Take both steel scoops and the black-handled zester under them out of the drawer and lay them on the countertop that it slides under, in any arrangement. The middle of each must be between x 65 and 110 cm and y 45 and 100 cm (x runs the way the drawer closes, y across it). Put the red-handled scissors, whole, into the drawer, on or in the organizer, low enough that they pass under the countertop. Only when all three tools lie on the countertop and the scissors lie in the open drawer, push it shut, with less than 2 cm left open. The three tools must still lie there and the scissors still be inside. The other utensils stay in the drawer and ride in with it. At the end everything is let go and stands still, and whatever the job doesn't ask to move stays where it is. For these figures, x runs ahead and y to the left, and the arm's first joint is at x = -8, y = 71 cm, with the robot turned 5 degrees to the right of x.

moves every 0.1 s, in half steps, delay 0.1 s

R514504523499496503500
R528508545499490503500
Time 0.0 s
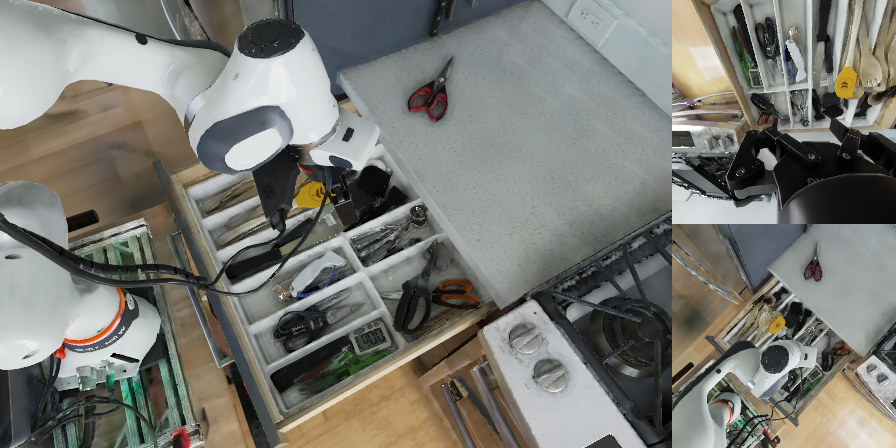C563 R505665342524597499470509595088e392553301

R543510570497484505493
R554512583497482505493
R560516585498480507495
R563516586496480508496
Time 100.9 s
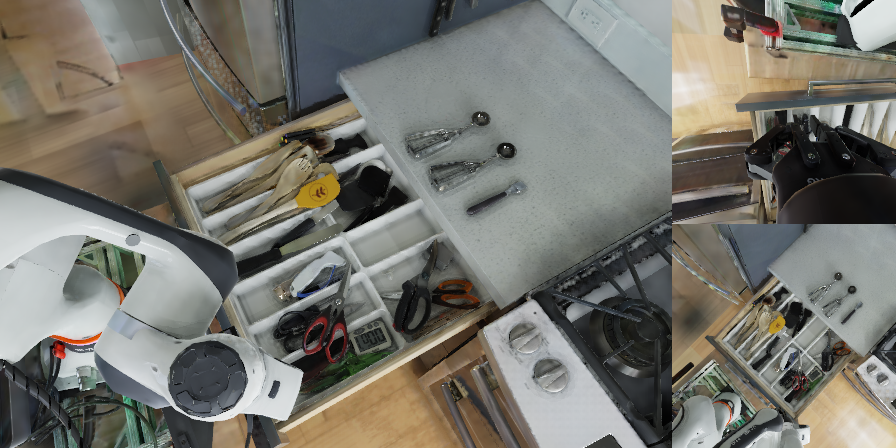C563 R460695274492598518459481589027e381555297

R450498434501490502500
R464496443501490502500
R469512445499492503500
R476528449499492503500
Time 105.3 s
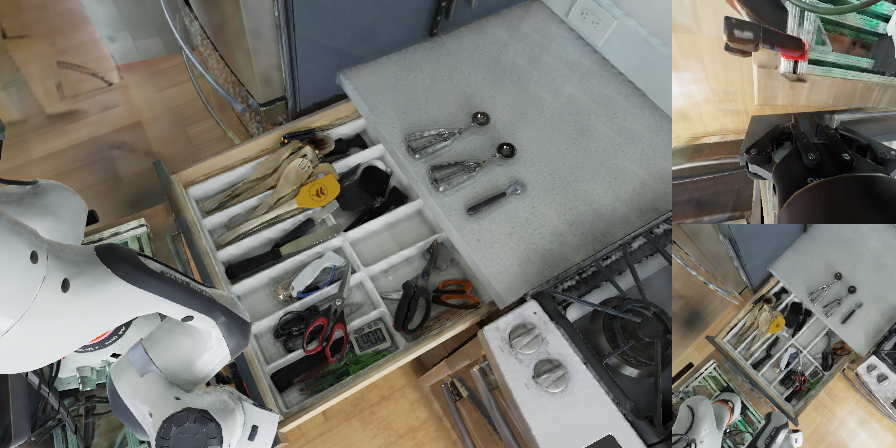C563 R453716265491598519455479587027e410555290

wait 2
R507500502
R512500504
R517500507
R523500511
R527502512
R532502512
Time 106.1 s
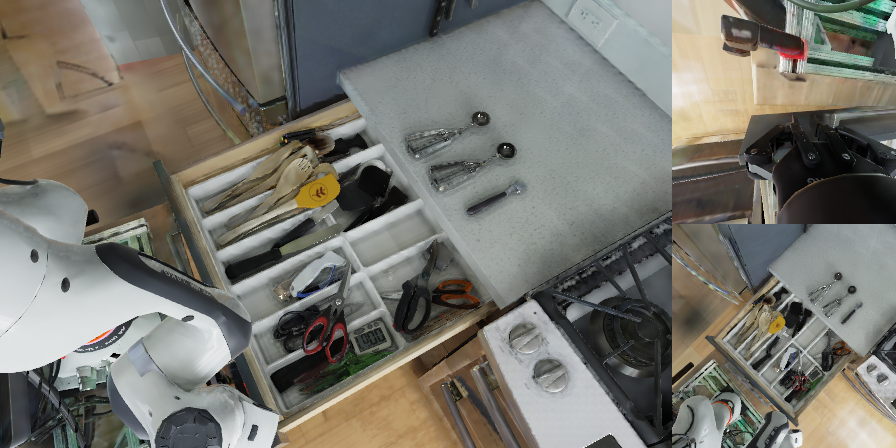C563 R454716266491598519456479587027e410555290

R536502513
R538504512
R544506519498498501500
R549508521
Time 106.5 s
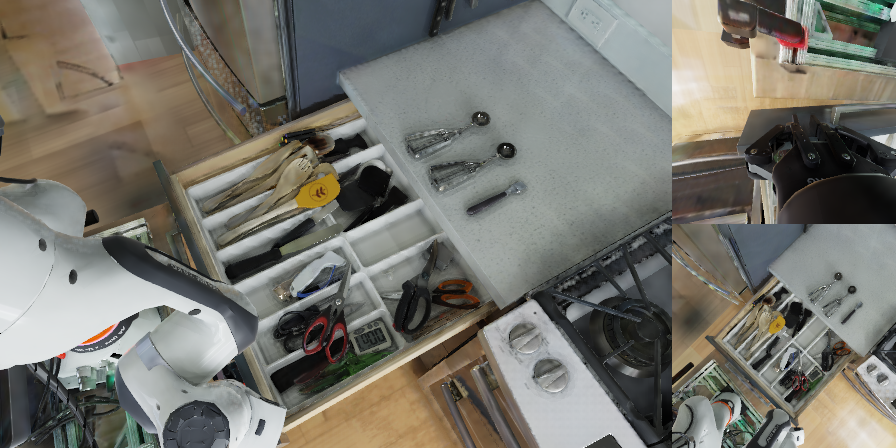C563 R458715268493598519456480587027e410555291

R565510529496498501500
R500500500500500500500
R500500500
R495500497
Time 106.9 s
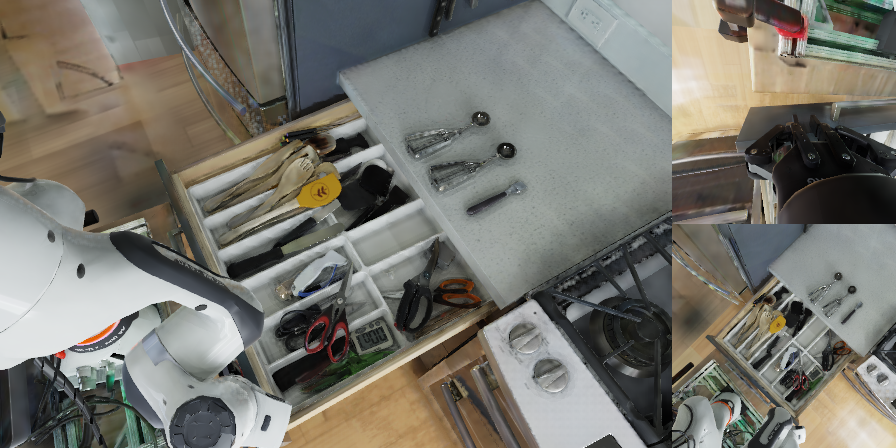C563 R459715269493598520456479587027e411555291

R497500497
hold
hold
hold
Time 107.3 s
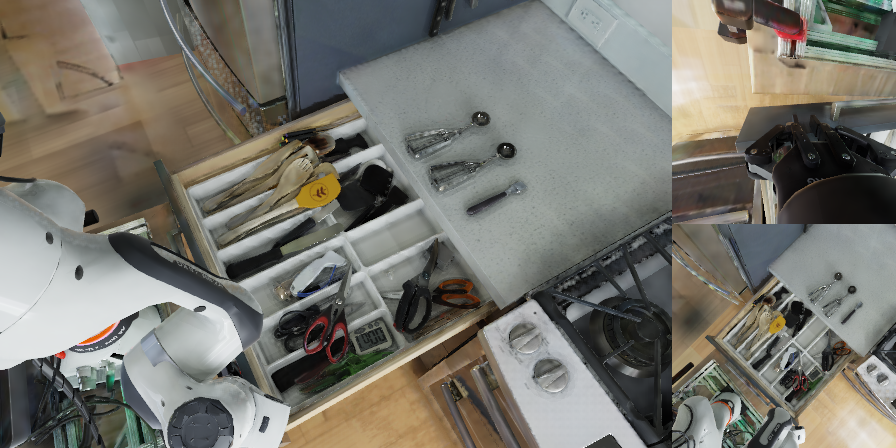C563 R458715268493598520456479588027e411555291

hold
R502500499
hold
R505500503
R508500504
R513500506
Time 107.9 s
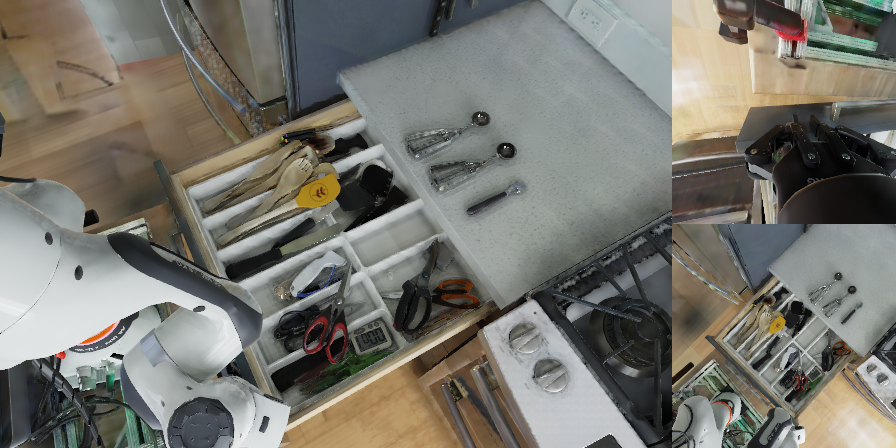C563 R459715269493598520456479587027e411555291

R515500508
R520500510
R523500511
R528500514
R531500517
R536500518
R540500518
R545502521499502498500
R550502523
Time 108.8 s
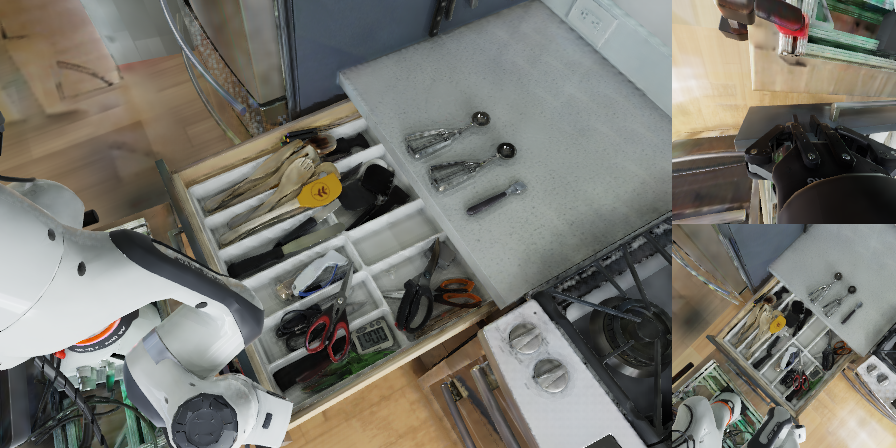C563 R460715270493598520455480587027e411555291

R557504525
R562504528
R570506531499502498500
R577506535
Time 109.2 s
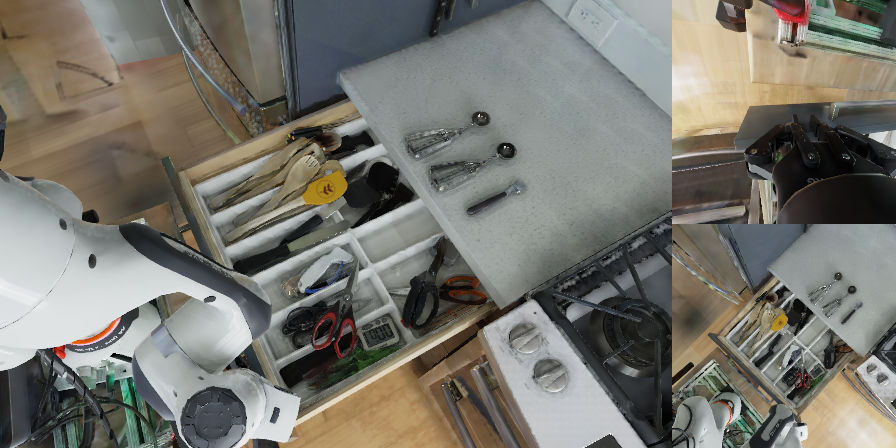C563 R464715272494598520455480587027e414555292

R590508541499502496500
R601508548498502494500
R613508553500502494500
R621510558499502492500
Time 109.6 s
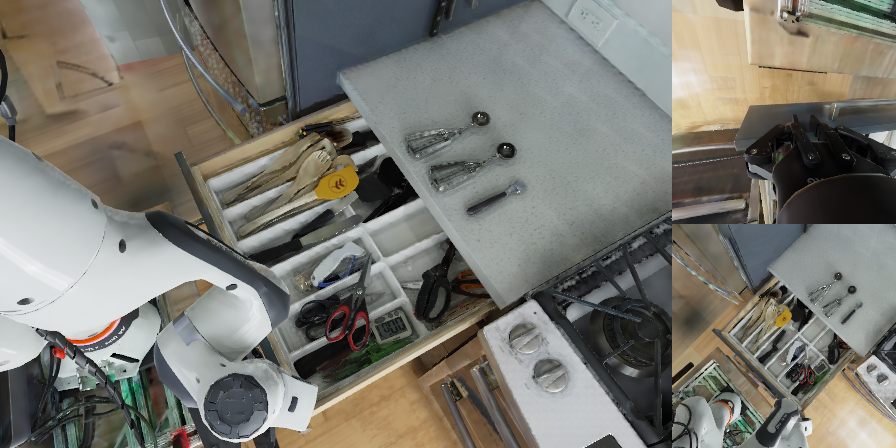C563 R474715277497598520455481587027e418556294

R608510550500500494500
R610510551499500492500
R613512553499500492500
R615514554501502491500
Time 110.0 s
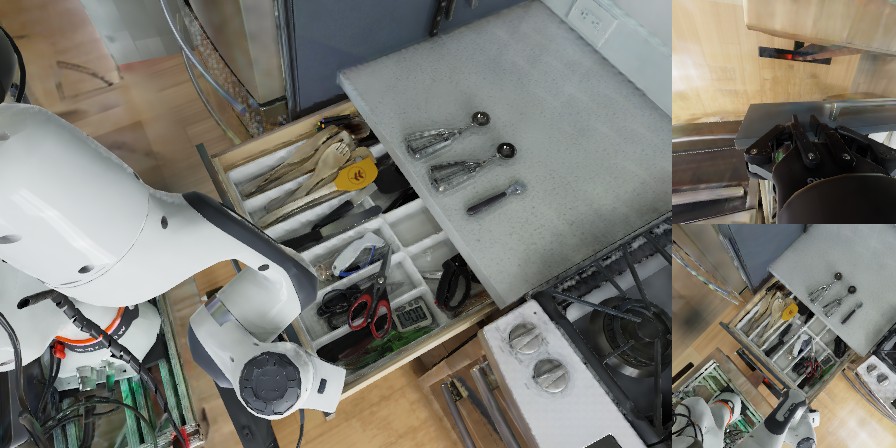C563 R485715283500598521454482587027e424558297

R621514558501502489500
R626516561501500489500
R628516560501500489500
R629516562500500487500
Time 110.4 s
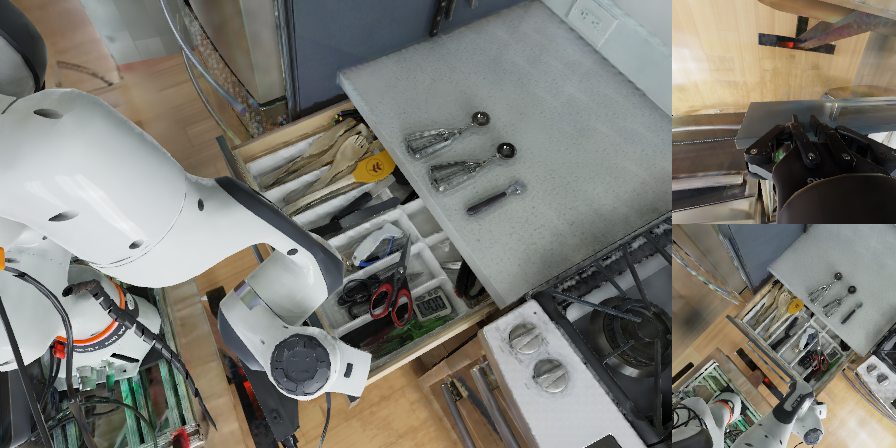C563 R497715289504598522453483586027e430560299

R629518562502502487500
R627518563502502487500
R627520563502502487500
R626522565502502487500
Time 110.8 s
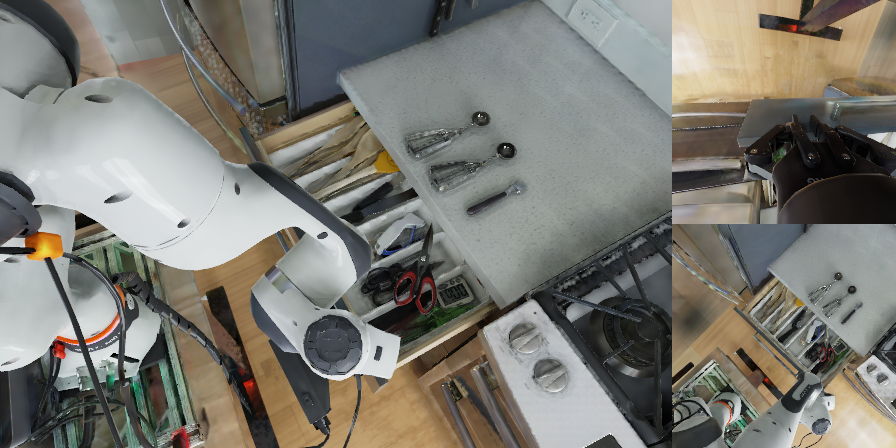C563 R511715295509597523452484586027e436563302

R624524566504502486500
R622524568504502486500
R622526568503502484500
R620526567503500484500
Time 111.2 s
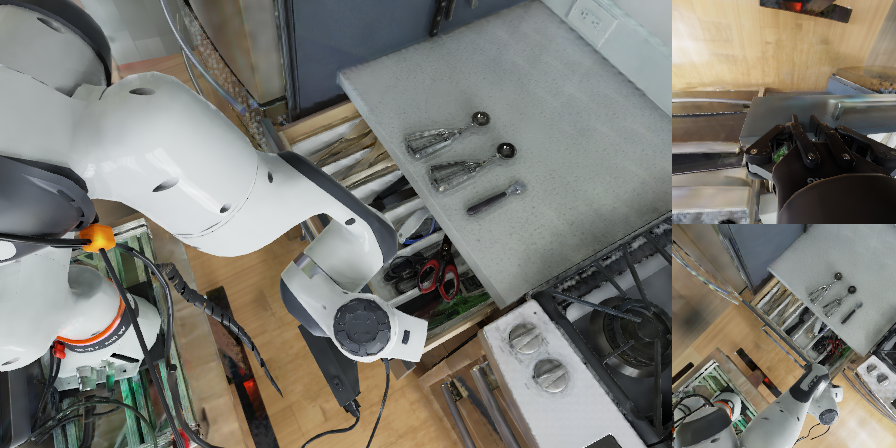C563 R524715302515596524452486586027e442566304

R620528569505500484500
R620528569506500485500
R618528568506502485500
R618528568508502485500
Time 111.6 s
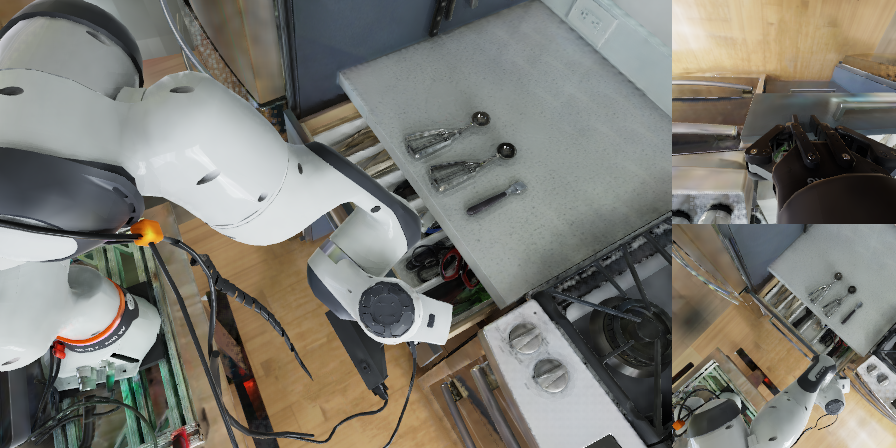C563 R536715308520595525450488586027e447570305

R617530570508502485500
R614532569508502485500
R614532569508502485500
R610532568508502485500
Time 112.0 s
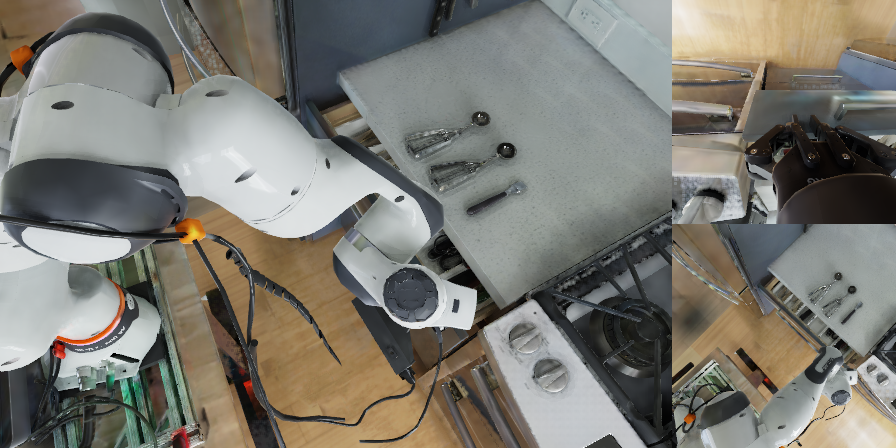C563 R551715315528592527450490586027e453576307

R597532562508502485500
R584532556508502487500
R572534552509502489500
R560536545508502493500
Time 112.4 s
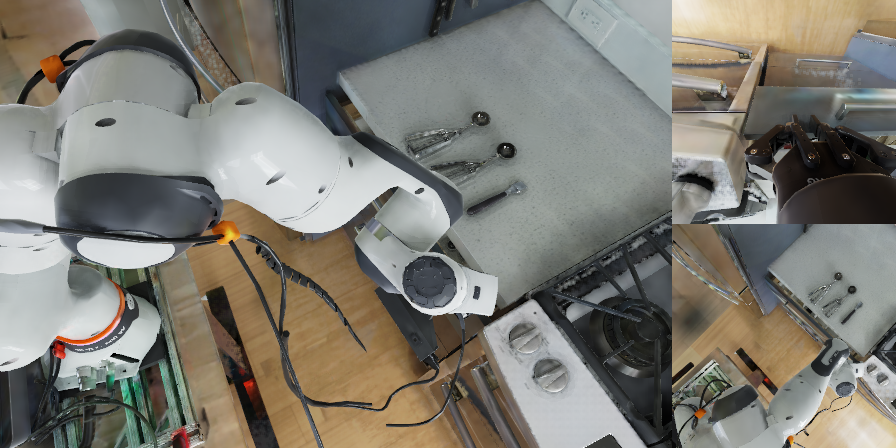C563 R562714321534590529449492586027e457580307

R545536540507502496500
R536538537507502496500
R529538537505502496500
R525538536506502498500
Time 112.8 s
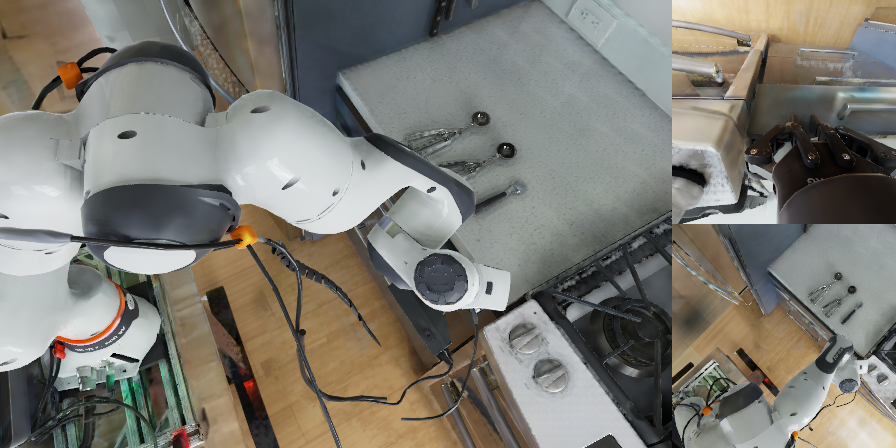C563 R568715322536589529449493586027e460583307

R522538535506502498500
R517536532506502498500
R517536532506502498500
R518536534506502498500
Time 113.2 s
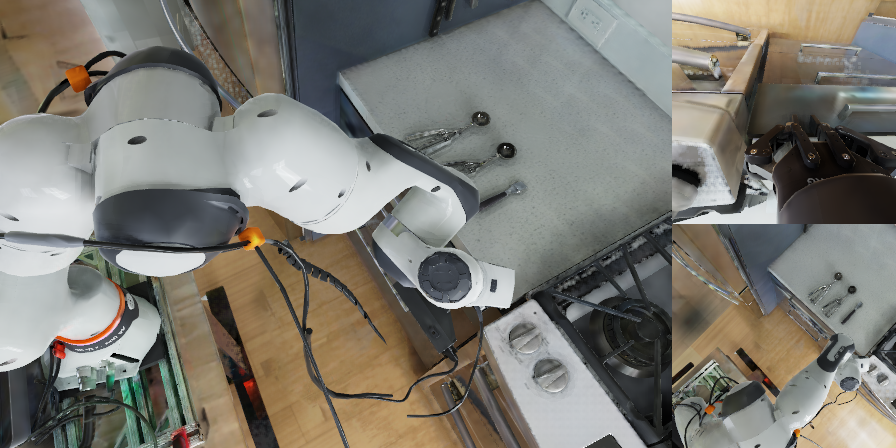C563 R570715324537588530449493585027e461584308

R513536532506502500500
R510536530506502500500
R505536528504502501500
R503536527504502501500
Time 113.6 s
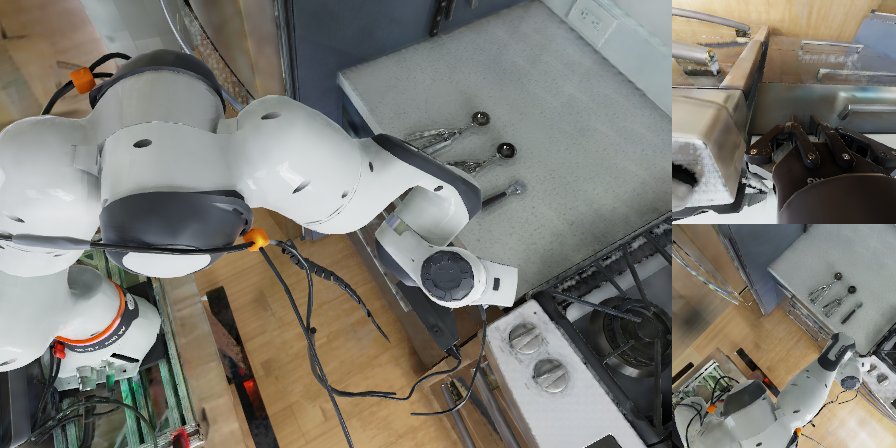C563 R571715324538588530449493585027e462585308

R501536527
R501536527505502503500
R501532523
R504522513
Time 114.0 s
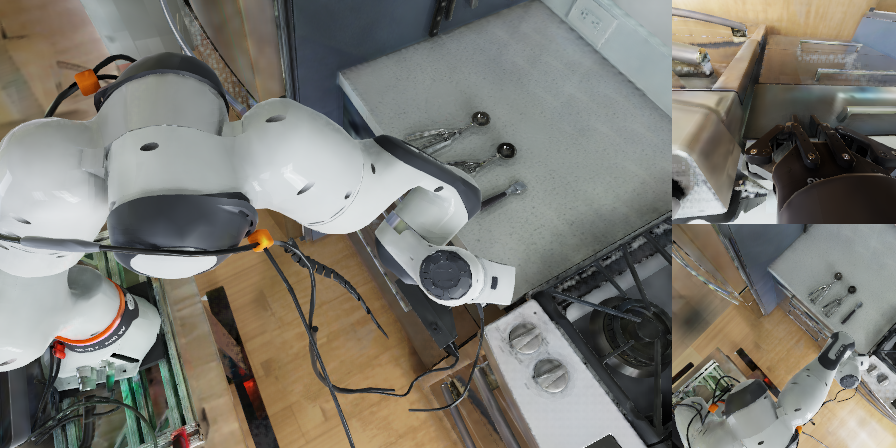C563 R571718327537588531449491586027e463587308

R506510506
R504500501
R502494499
R497494499
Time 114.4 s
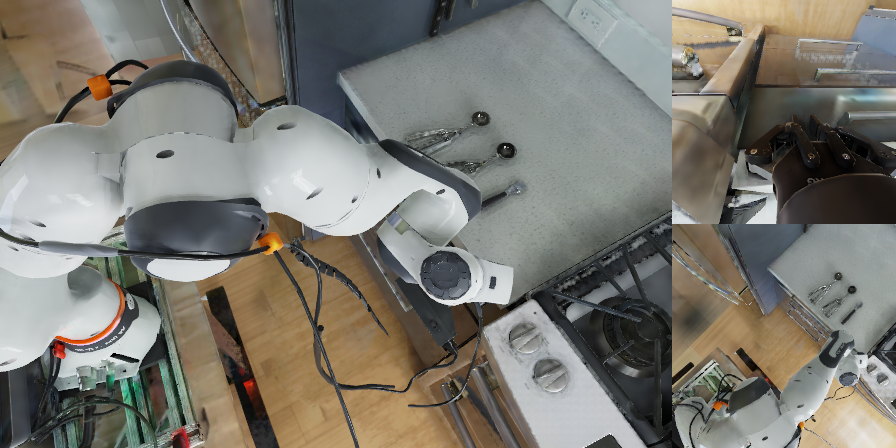C563 R572720327538587531450491586027e464589308

R496496499
R478490491
R460484482
R445472474
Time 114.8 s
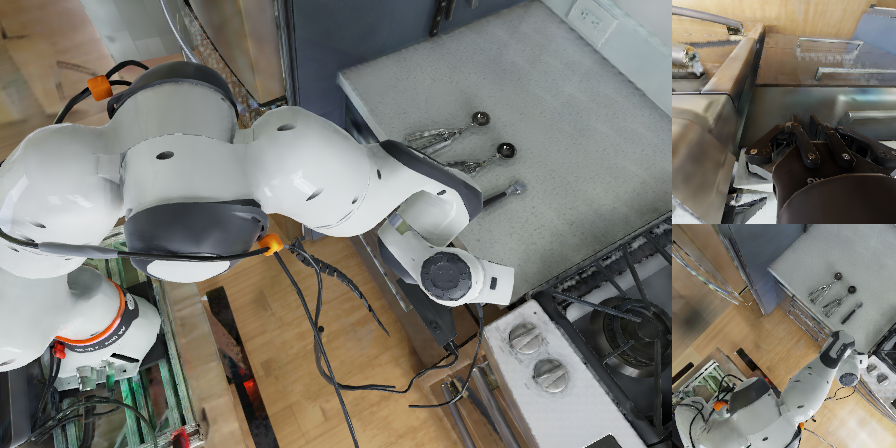C563 R572720327538587532450491586027e463588307

R433460470
R430440473
R432426479
R435420484
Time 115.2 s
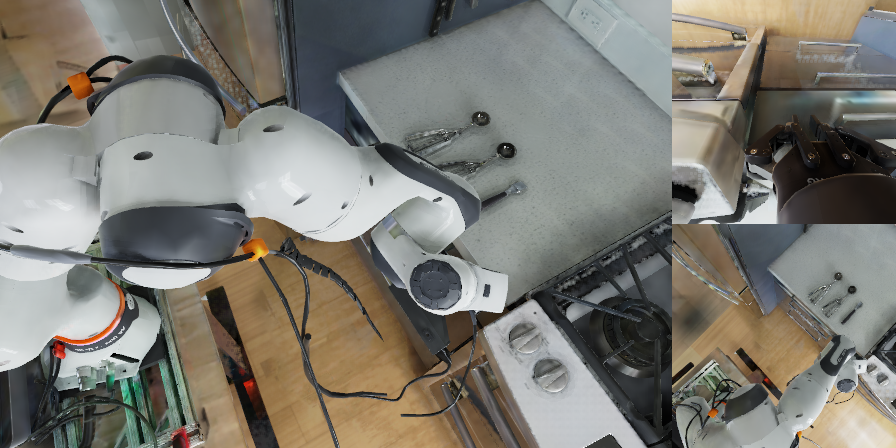C563 R567713322539587531450492586027e459582305

R437420488
R444442491
R449466494502500506500
R456486494501500508500
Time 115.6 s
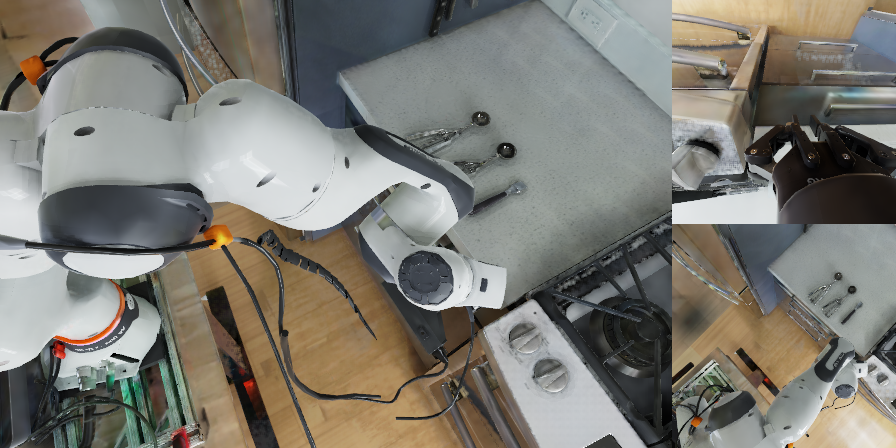C563 R564705322541586531449493586027e454576305

R462496494501500508500
R467498496501500508500
R472496497503500508500
R476494498502500506500
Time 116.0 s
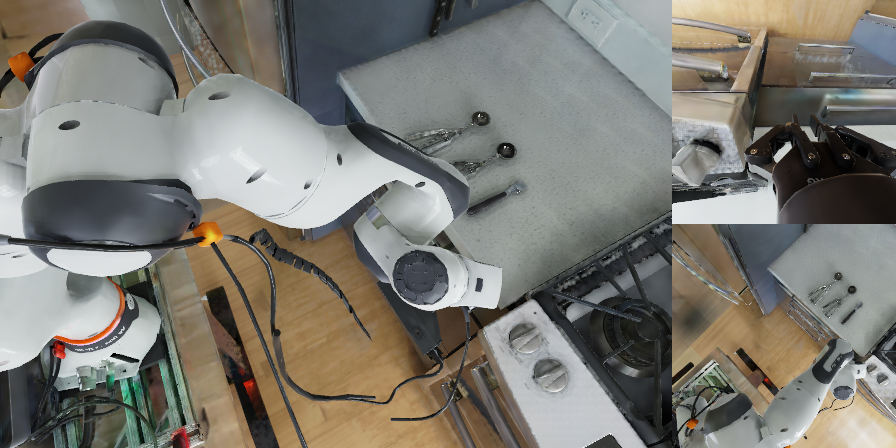C563 R561705321539587531449492586027e452575304

R484492497
R491494499
hold
hold
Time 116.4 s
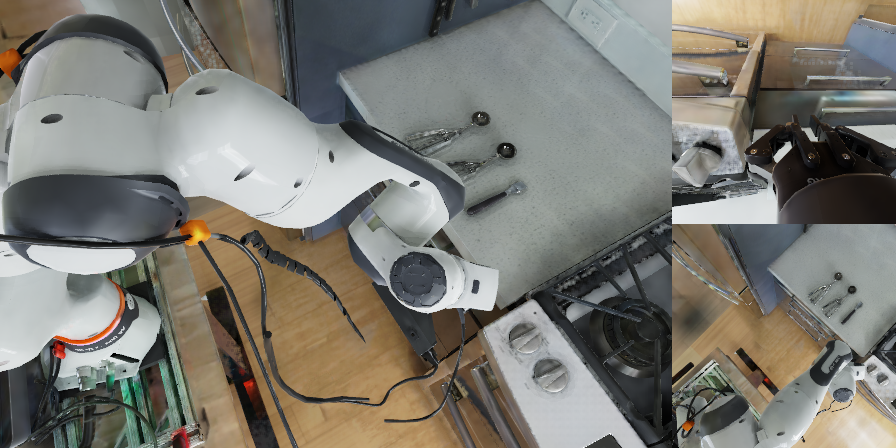C563 R559704321538587532450491586027e451573304

R503504501
R504504501
R504504501
R504504501
R504504501
R504504501
R504504501
R504504501
R504504501
R504504501
R504504501
R506502500
R506500500
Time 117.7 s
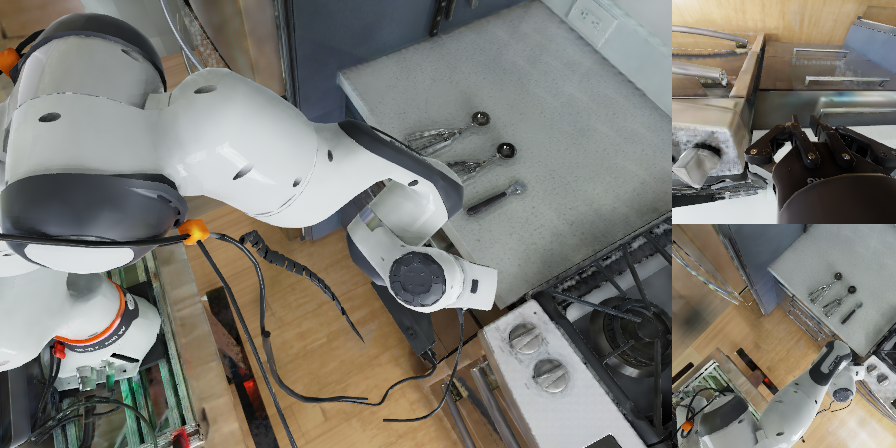C563 R558704321537587532449490586027e451573304

R506500500
R506500500
hold
hold
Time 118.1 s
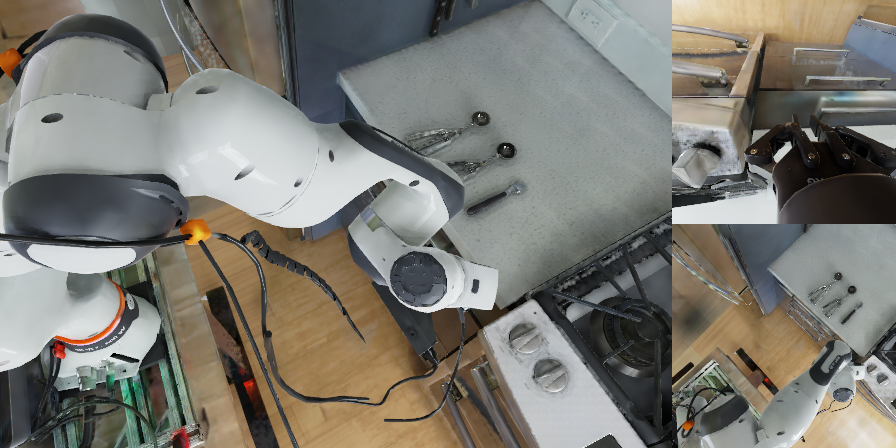C563 R559704321538587532449490586027e451573304

hold
hold
hold
hold
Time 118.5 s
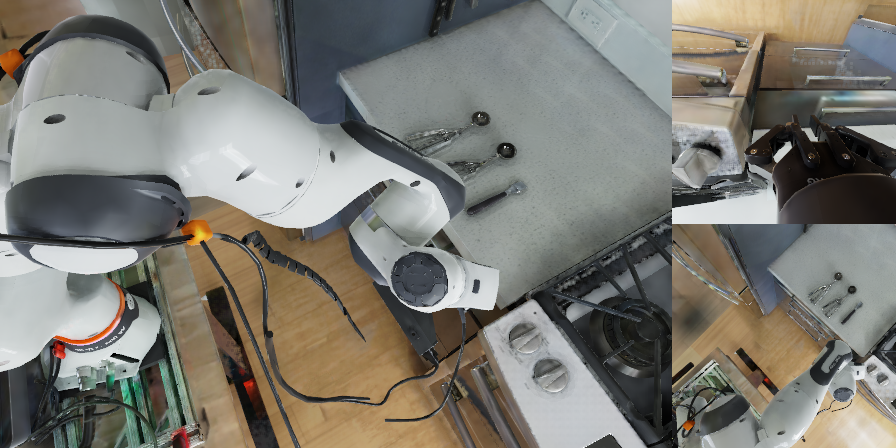C563 R559704321538587532449490586027e451574304

hold
hold
hold
hold
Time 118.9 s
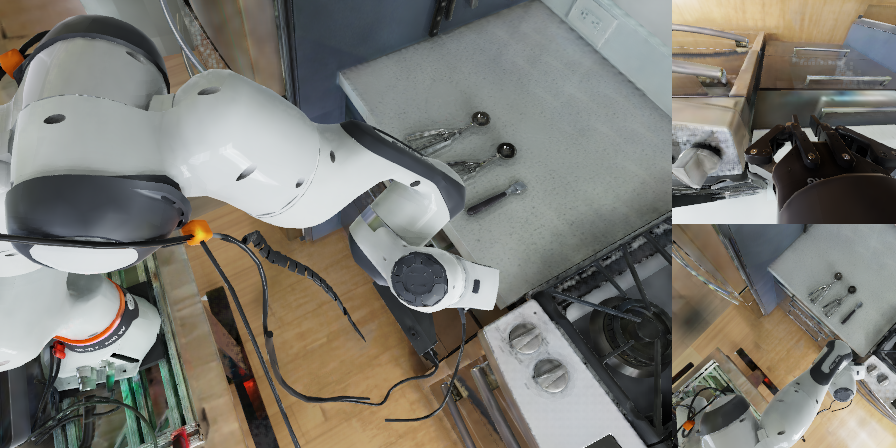C563 R559704321538587532450490586027e451574304

hold
hold
hold
hold
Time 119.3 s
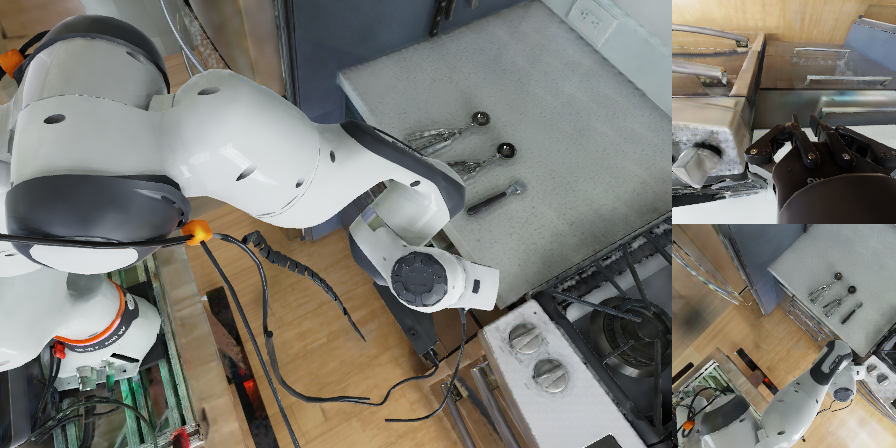C563 R560704321538587532450491586027e451574304

done
